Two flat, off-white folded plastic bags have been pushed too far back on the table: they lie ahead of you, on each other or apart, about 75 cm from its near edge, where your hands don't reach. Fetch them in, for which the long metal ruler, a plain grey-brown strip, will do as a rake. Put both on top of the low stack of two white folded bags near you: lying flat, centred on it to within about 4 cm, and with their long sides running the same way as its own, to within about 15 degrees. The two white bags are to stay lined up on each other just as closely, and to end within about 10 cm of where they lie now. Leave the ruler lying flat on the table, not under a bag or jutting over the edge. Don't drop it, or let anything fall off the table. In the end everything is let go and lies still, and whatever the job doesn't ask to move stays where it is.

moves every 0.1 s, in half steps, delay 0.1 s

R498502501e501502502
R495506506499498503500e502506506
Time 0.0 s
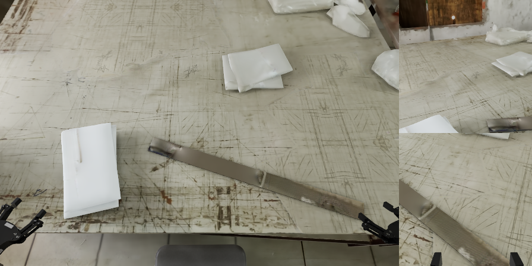C562 R608652272472558577594502533070e591644157 L393647276537525590593501462071e421650156

R487510514501496504500e504510512
R482516523500494507500e505516518
R474522530501492509500e507522524
R465526537502490510500e509526530
R456528542501488512500e511528536
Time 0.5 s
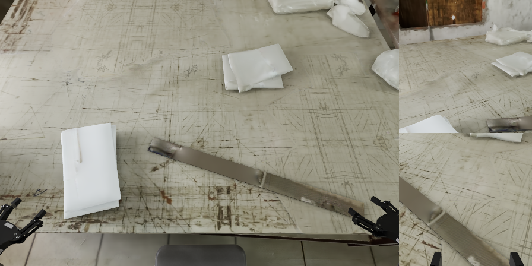C562 R602656278463555575592508539070e592648163 L393647276537525590593501462071e421650156

R447528546501484512500e514530544
R439528552501482512500e514532551
R431530555499480513500e515532557
R422530556498478511500e516530562
R415530556498476508500e517528566
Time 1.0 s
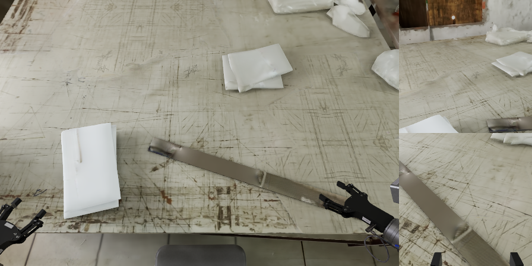C562 R586664291446551567583518553070e596655175 L393647276537525590593501462071e421650156

R407528555497472507500e517524571
R403528553498472504500e518520575
R402528548497470499500e517516578
R402530541495470496500e517510581
R404530537494468492500e518504582
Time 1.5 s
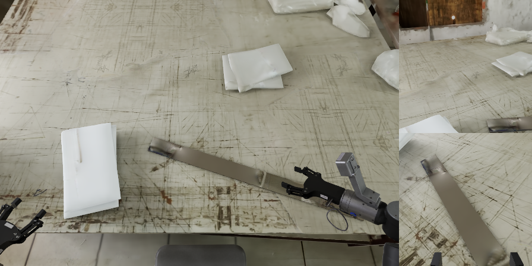C562 R562672302430551549567523571070e600660193 L393647276537525590593501462071e421650156

R411534530494470487500e518496582
R419538524494470485500e519490580
R428542518494470480500e517484578
R441546514494472477500e516478576
R458548510495474475500e517474571
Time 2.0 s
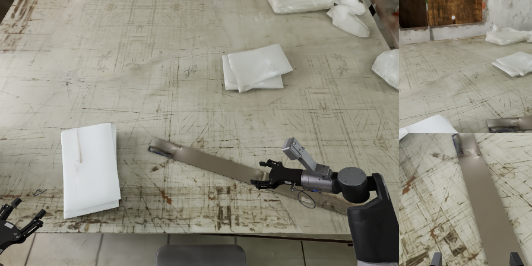C562 R543682307427563529551520584070e604658211 L393647276537525590593501462071e421650156

R474552508494476470500e517468566
R490552507494478467500e517464563
R506554505496482466500e517462556
R523554506495484465500e515460550
R538552505497486463500e515458546
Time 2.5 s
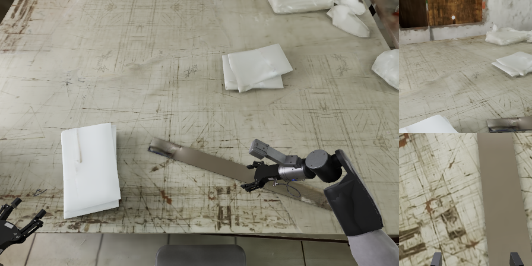C562 R540698307445583510537513592070e608649227 L393647276537525590593501462071e421650156

R552546508498490465500e516456540
R563544507498492465500e514456534
R572538509498494465500e512458531
R575532509496494466500e509460528
R576526508496496469500e509462523
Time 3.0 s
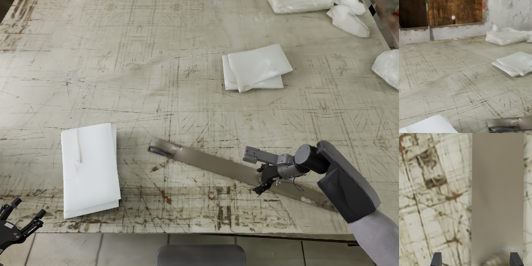C562 R555709308472596503533506594070e611639235 L393647276537525590593501462071e421650156

R575520509498498472500e510464518
R573514508499500474500e510468510
R568510507500500478500e508472509
R558508503499500481500e508476504
R551506504500500486500e505482504
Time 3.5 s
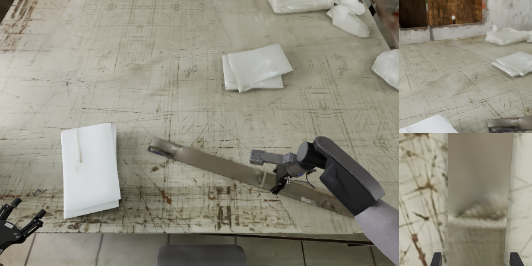C562 R571713309491600501533502595070e613632239 L393647276537525590593501462071e421650156

R537502504499500488500e504486502
R524500503500500493500e501492502
R511500502e502496499
R506500501
R504500502
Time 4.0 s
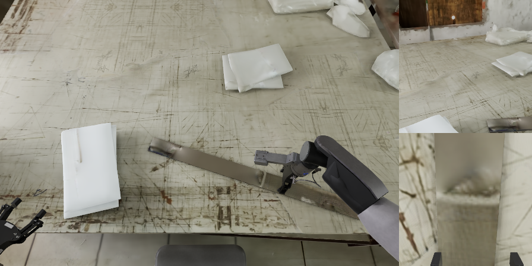C562 R575714309496600501533501594070e614630239 L393647276537525590593501462071e421650156

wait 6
R501502497
R499504496
R499506496
R497508495
R495508493e503484505
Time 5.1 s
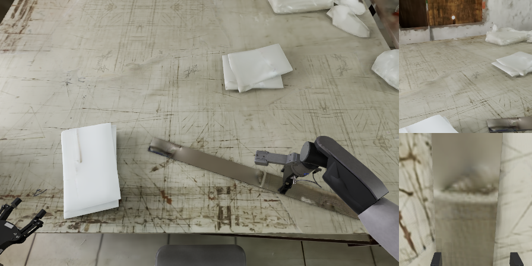C562 R576714309497600501533500594070e614630239 L393647276537525590593501462071e421650156

R495508493e503482505
R499502496
R495502496
R494504495
R493506493
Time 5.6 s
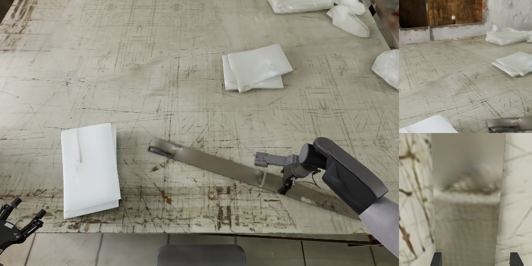C562 R576715309498600502533499595070e614628240 L393647276537525590593501462071e421650156

R492508491
R492508491e502488503
R493508493e502486506
R499504498
R497504499
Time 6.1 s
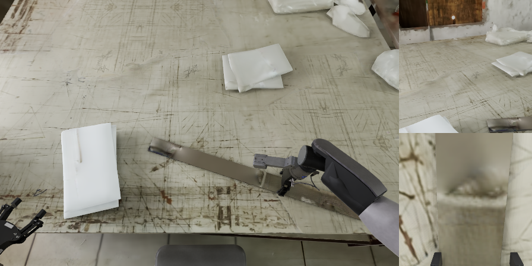C562 R576717308497600502532499595070e614627240 L393647276537525590593501462071e421650156

R495506496
R494508495
R494508495
R494508495
R494508495
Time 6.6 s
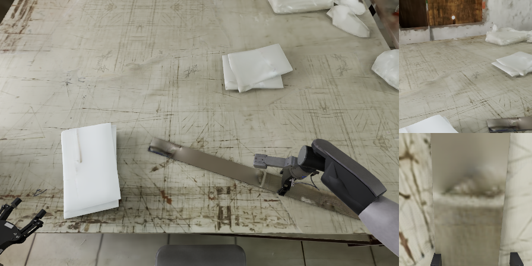C562 R576718309498600502532499595070e614627241 L393647276537525590593501462071e421650156

R493510493
R493510493
R493510493e499492506
R494508495e501492504
R500500500500500500500
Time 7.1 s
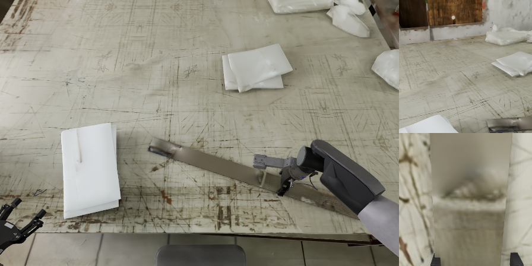C562 R576719309497600502532499595070e614626241 L393647276537525590593501462071e421650156

hold
hold
hold
R499502498500500500460
R499500498500500500460
R500502500500500500460
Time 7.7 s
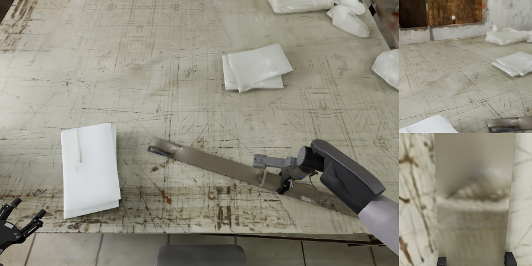C562 R576719309497600502533499595054e614626241 L393647276537525590593501462071e421650156

R499498498498500501460
R499498498500500500460
R499498498500500500460
R497484499502500506490
R497470499504500512490
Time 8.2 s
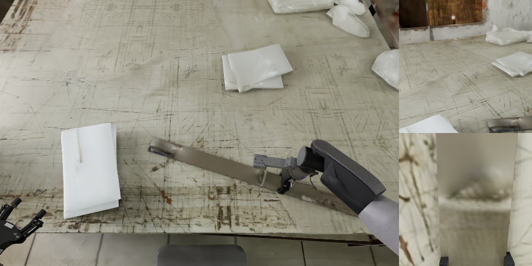C562 R576719308497600502532499595055e615625240 L393647276537525590593501462071e421650156

R496454501506500520490
R496444501507500524490
R497462502505502514490
R499484503
R493496500
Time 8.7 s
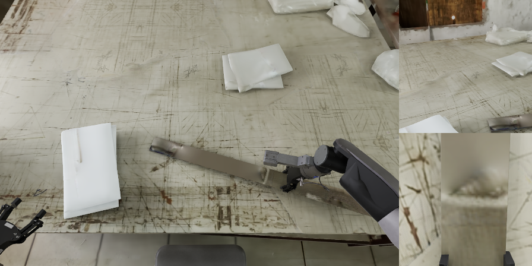C562 R576710308485599506533499594054e619622235 L393647276537525590593501462071e421650156

R494496502
R494496502
R493496500
R494496499
R497498499
hold
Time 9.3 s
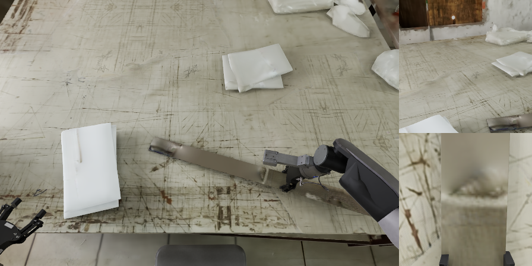C562 R576710309484599506533499594054e619621234 L393647276537525590593501462071e421650156

hold
R518502497500504500490e504494492
R570508493500516500490e515480475
R642512484499536498490e525462451
R709510472502554496490e530448428
R753502454509568496490e531442408
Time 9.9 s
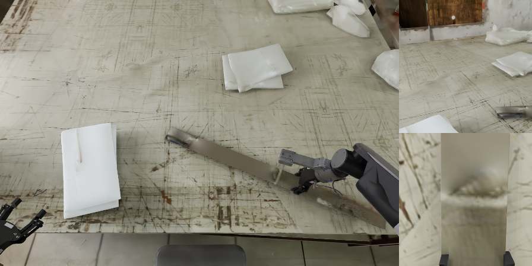C562 R592712306483598509548500588055e622617227 L393647276537525590593501462071e421650156

R772492429514576495490e524446394
R770482405515580494490e514454393
R742482389517574493490e505464402
R691486390513560491490e497476419
R617488426508538494490e498490448
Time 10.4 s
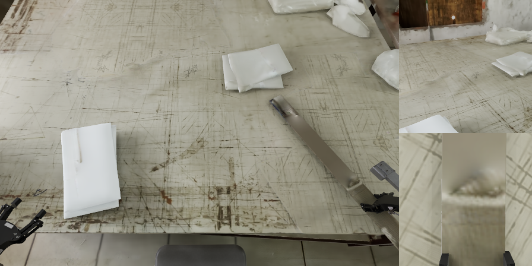C562 R658709283501596529593488536055e626606204 L393647276537525590593501462071e421650156

R546490475506514498490e498498480
R509496499
hold
hold
hold
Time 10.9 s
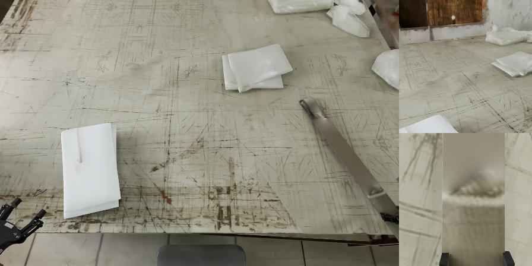C562 R663708280503595531594487530054e626605201 L393647276537525590593501462071e421650156

R504500509502502499490e501502504
R508502536504504495490e503506522
R511502575508506490490e503512547
R509502611510508486490e502520569
R504504636510510483490e497526590
R492504654511512480490e488532606
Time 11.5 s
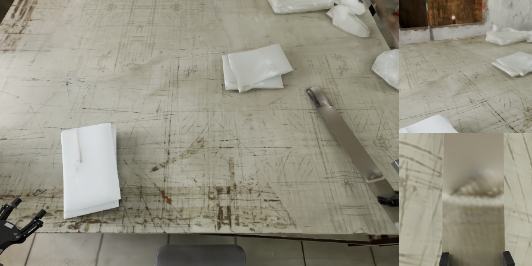C562 R667708300515592537595476522054e625609213 L393647276537525590593501462071e421650156

R478500668514512478490e478534615
R459498672515512480490e465536622
R440498666511514480490e450538625
R420496655509516482490e436538622
R400498640507514483490e426538614
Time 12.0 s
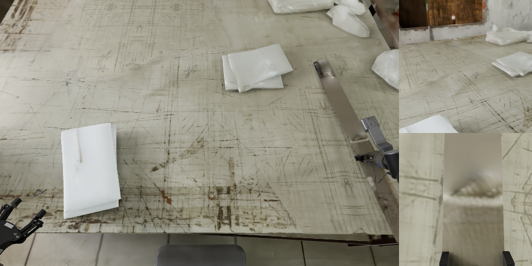C562 R657707341538582543590456503055e615617241 L393647276537525590593501462071e421650156

R390502615504512485490e418534603
R382502594503510486490e413530589
R385502572499510488490e413526575
R391502554498508490490e418524561
R405502539497504492490e430518546
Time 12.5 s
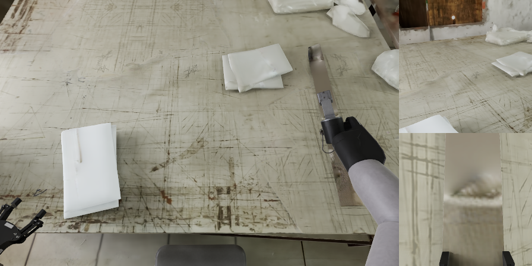C562 R631706363553575539583445493054e597624262 L393647276537525590593501462071e421650156

R427502524498502494490e447512532
R456502511e468508517
R485502503e486504507
hold
hold
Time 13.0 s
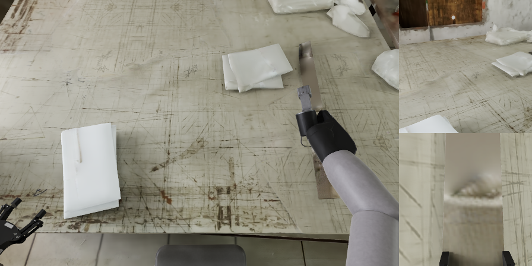C562 R621707366555575538582444492054e589626267 L393647276537525590593501462071e421650156

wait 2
R498502504499496498490
R496504508499492498490
R492502513501490497490
R493500515501490497490
R493498515502488499490
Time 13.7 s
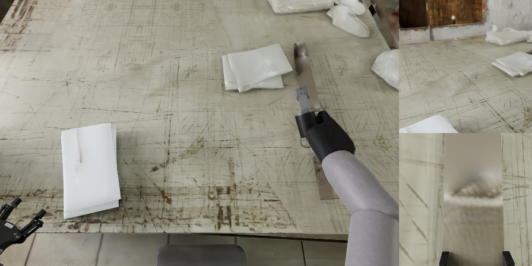C562 R619708367553575540583444497054e589626267 L393647276537525590593501462071e421650156

R493498515502488499490
R493498515503488498490
R493498515503486498490
R490500517501484497490
R490500517501482497490
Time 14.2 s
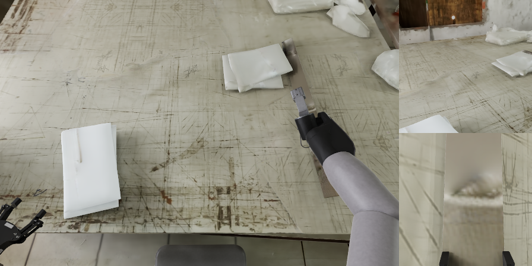C562 R617710370548575547583444506055e590625267 L393647276537525590593501462071e421650156

R483496521503478498490
R479494522502474499490
R484494519501478497490
R481494518501478497490
R476494519502474499490
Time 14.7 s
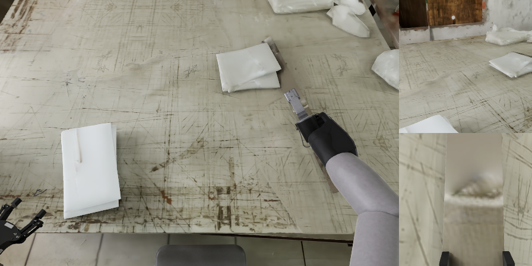C562 R612710375538574555580443521055e591624266 L393647276537525590593501462071e421650156

R480494516502478499490
R480496514501478497490
R477494516501474497490
R479496512500478500490
R478496510500478500490
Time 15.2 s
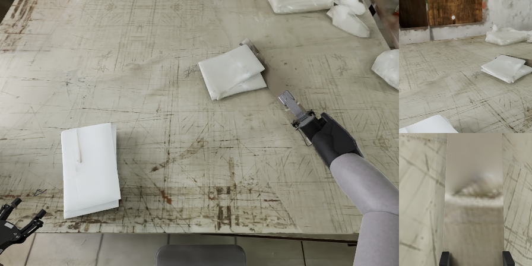C562 R606710378526574562574444537055e593622266 L393647276537525590593501462071e421650156

R476494512501476497490
R478496510501478497490
R474496508502478499490
R474496508502474499490
R478496508499478498490
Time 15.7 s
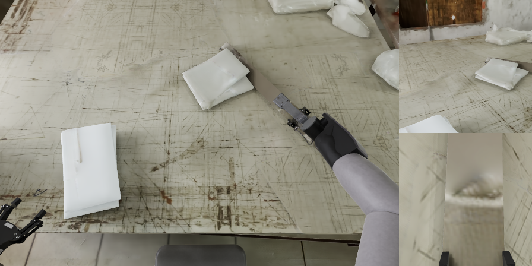C562 R600710380512574567565443550055e593621266 L393647276537525590593501462071e421650156

R477498506499478498490
R474494508502474499490
R473496504502478499490
R477498502501478497490
R472496502501474497490
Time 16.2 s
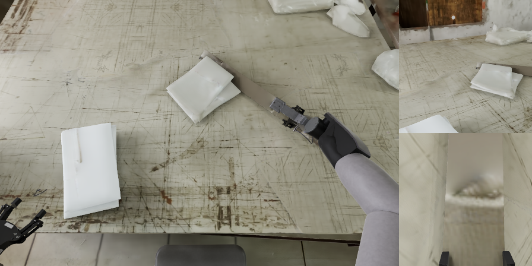C562 R594710381501574568555443561055e593621266 L393647276537525590593501462071e421650156

R476498500501478497490
R476498500502478499490
R474496498500476500490
R476500497499480498490
R478502496501482497490
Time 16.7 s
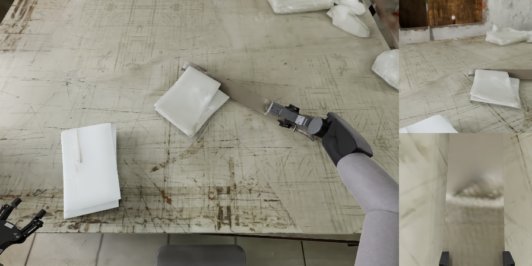C562 R587709380486573567541443571055e593621266 L393647276537525590593501462071e421650156

R478502493501482497490
R479504490499482498490
R481502494499484498490
R491502497499490498490
R489504495499490498490
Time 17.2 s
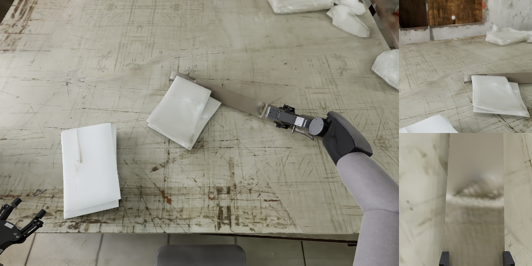C562 R583709379478573564532443576055e592621266 L393647276537525590593501462071e421650156

R488504494499490498490
R486504490499488498490
R487504492499490498490
R490504492499490498490
R491502494501492497490
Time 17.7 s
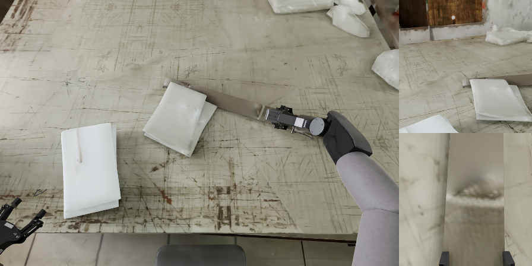C562 R580709378473573563526443578055e591621267 L393647276537525590593501462071e421650156

R491504494501492497490
R493502493499492498490
R494502495499494498490
R495502496500494500490
R494502495500494500490
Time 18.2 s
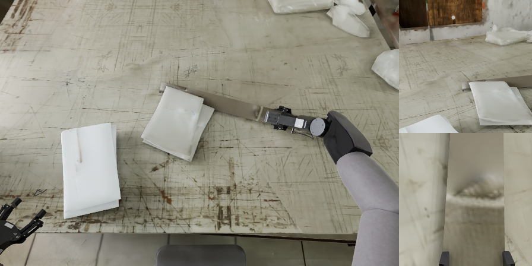C562 R578709377470573561522443579055e591621267 L393647276537525590593501462071e421650156

R493504493499494498490
R493502493499494498490
R493502493499492498490
R495502496499494498490
R496502498
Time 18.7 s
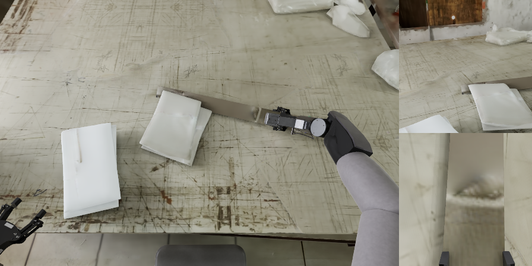C562 R577709376468573560519443580055e591622267 L393647276537525590593501462071e421650156

R494502495502496499490
R493502493502494499490
R495500493499492498490
R496500498
R499500498
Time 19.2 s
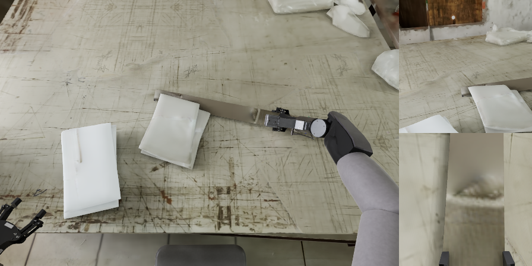C562 R576709376466573559516443581055e591622267 L393647276537525590593501462071e421650156

hold
hold
hold
hold
hold
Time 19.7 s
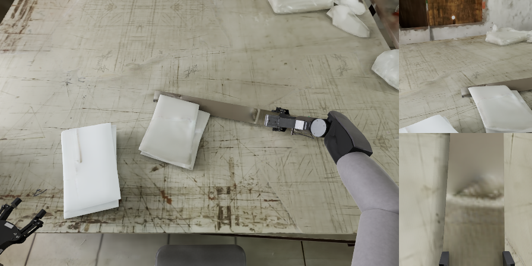C562 R576709375466573559515443581055e591622267 L393647276537525590593501462071e421650156

hold
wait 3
R498500497500498500490
R494500492500494500490
R492500488500490500490
R493500486500490500490
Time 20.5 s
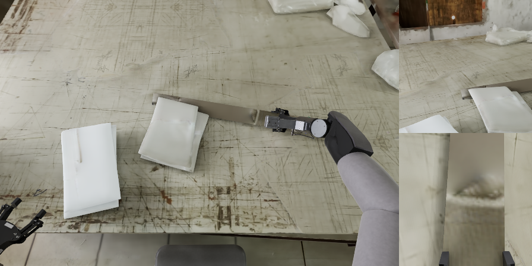C562 R575709374464574557512443581055e592621266 L393647276537525590593501462071e421650156

R493500486500492500490
R495498486501492502490
R493498486501490502490
R493498483500490500490
R492498478500488500490
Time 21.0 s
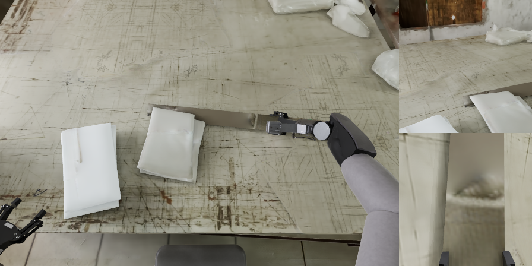C562 R573709370459574554505443582055e594620265 L393647276537525590593501462071e421650156

R492498474500486500490
R493500473500488500490
R495498475501490502490
R496498473501492502490
R496498473501492502490
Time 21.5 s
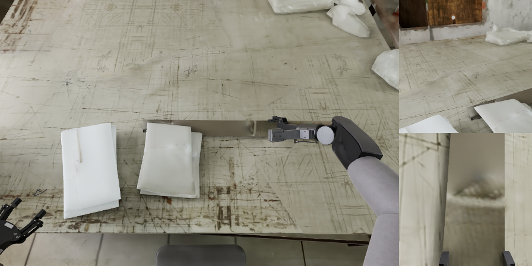C562 R572710363454574550497443582055e598618263 L393647276537525590593501462071e421650156

R496498473498492501490
R498498472496494501490
R497498475496496501490
R499500474493496500490
R501502473490496500490
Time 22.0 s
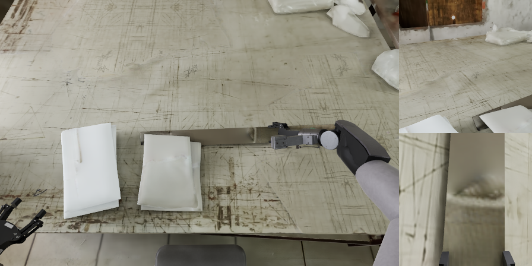C562 R571710356452575545492445583055e601615261 L393647276537525590593501462071e421650156

R501504473490498502490
R499502474490500502490
R499500474490500502490
R498498477490500502490
R500500476490502502490
